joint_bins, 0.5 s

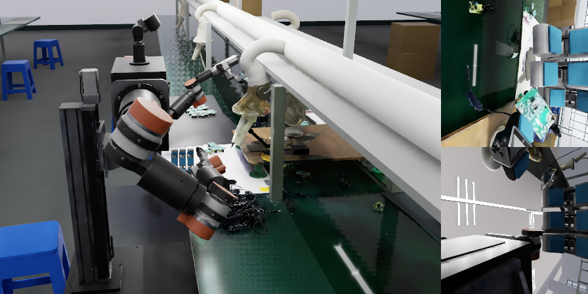R joints 144 -82 -11 100 -150 16 -155, 192 34 167, 9 48 87, 57 -74 35, 35, tips -99 -65 137, -99 -111 135, -74 -129 133, -48 -145 129. L joints -85 -56 -141 94 -129 -36 -105, 520 680 298, 54 -15 -83, 74 54 39, 9, tips -98 72 132, -97 112 134, -53 95 102, -27 108 92. Camera 42 -1768 838, 13 93 -34, 99 -14 0

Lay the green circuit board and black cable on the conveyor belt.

128 128 128 128 128 128 128 68 128 128 128 128 128 128 128 128 128 128 128 128 117 120 145 135 149 152 128 12 128 128 128 128 128 128 128 128 128 128 128 128
